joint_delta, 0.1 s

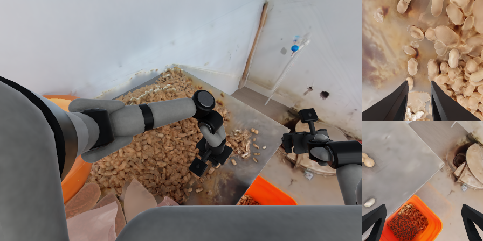R joints 27 31 24 -136 14 60 -12, 472 -367 88, 72 -12 -69, 1 -98 18, 89. L joints -45 14 -66 -86 -68 -66 -65, 393 -42 59, 2 2 -100, 63 78 3, 26. Torso joints 661. Base. Camera 64 58 616, 69 0 -72, 0 -100 -1

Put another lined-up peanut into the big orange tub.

L528474511527431465539501
